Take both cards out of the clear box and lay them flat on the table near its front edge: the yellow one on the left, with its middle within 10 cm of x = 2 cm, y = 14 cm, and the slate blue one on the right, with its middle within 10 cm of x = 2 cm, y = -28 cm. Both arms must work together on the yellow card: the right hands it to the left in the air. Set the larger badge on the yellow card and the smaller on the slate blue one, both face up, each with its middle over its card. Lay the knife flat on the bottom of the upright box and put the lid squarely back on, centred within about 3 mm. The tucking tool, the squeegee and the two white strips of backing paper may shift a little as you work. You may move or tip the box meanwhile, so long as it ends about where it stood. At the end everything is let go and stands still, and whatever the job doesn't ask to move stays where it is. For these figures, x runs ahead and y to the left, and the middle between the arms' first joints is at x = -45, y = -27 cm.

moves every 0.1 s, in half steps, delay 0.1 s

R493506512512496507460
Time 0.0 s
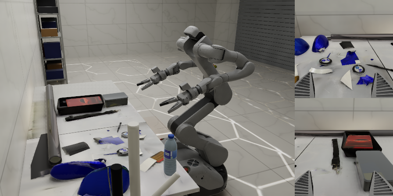C520 R482660762412538471469501595118e638607796 L524658640413536467465500594119e677604692

R485514522527494516460
R480516528532492520471
R480514526530492519500
R479514528530492519500
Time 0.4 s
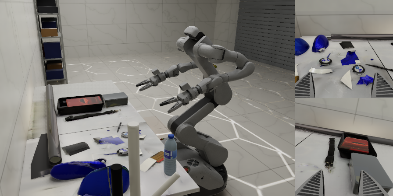C520 R479663767410534474466482592072e636609799 L524658640413536467465500594119e677604692

R478514526530492521500
R480514526530492521500
R480514526530492521500
R478514526532492520500
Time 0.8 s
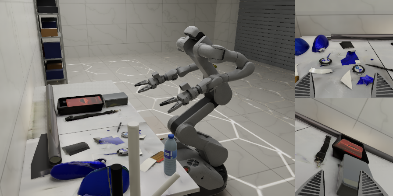C520 R476667772407527476466457584071e633613804 L524658640413536467465500594119e677604692

R478514526532492519500
R478512526530490519500
R480512526530490519500
R480514526530492521500
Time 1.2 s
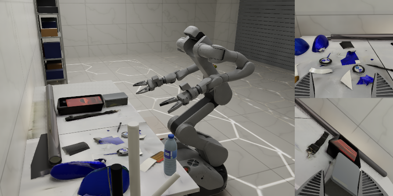C520 R472670778405520475468435569071e629618809 L524658640413536467465500594119e677604692

R480514526530492521500
R478514526530492519500
R478514526532492519500
R478514526532492520500
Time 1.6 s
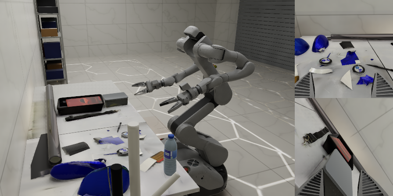C520 R469674784404513474475417551071e623623813 L524658640413536467465500594119e677604692

R478514526530490521500
R478514526530490519500
R478514526530492519500
R480512526527494518500
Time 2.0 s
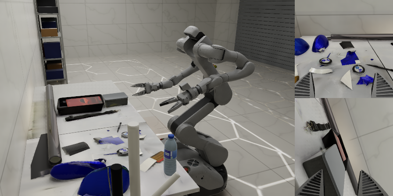C520 R465678789405506470485406529071e617627817 L524658640413536467465500594119e677604692

R483510521522494515500
R484506519520494513500
R490502511512496507500
R492502508508498506500
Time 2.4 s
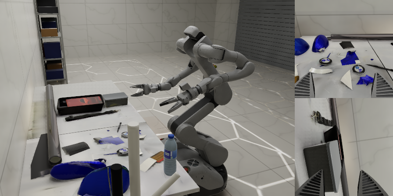C520 R463681793406502467493401514071e611630820 L524658640413536467465500594119e677604692

R492502508510498508500
R490504509510498508500
R490504511510498506500
R490504511510498506500
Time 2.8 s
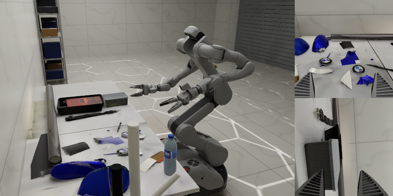C520 R462682795406500465498400508071e609632821 L524658640413536467465500594119e677604692

R490502511510498508500
R492500510508498506500
R495500505
R497498503
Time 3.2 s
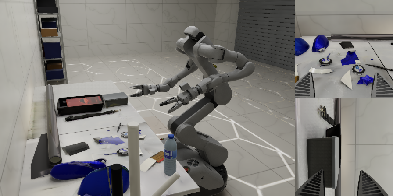C520 R461683796407498464501400502071e607633822 L524658640413536467465500594119e677604692

R497496503
R497498503
R497498503
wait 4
R493512489500502500460
R484524479500502500460
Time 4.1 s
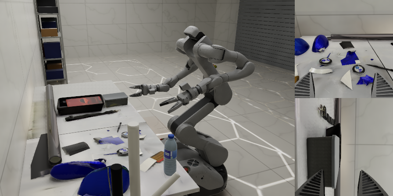C520 R460683797407498464502400502061e606633822 L524658640413536467465500594119e677604692

R482528472499500498478
R479524476
R481516482
R482508488
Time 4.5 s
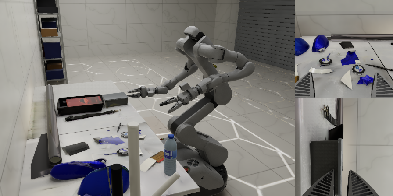C520 R456687793407498464501400501027e603637819 L524658640413536467465500594119e677604692

R485506490
R484506488
R489506490
R497504495
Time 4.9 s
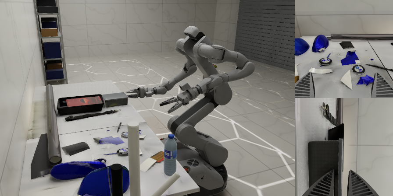C520 R453687791407498464502400501027e601638819 L524658640413536467465500594119e677604692

R501506498499500498473
R501506498499500498473
R501504498499500498492
R503504497499500498494
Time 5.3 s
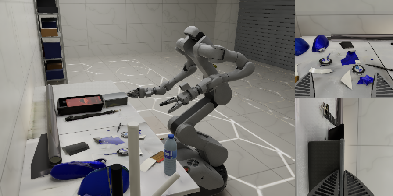C520 R453687791407498464501400501007e600639819 L524658640413536467465500594119e677604692

R501504498498500499494
R501504498498500501494
R513502501
R520500505
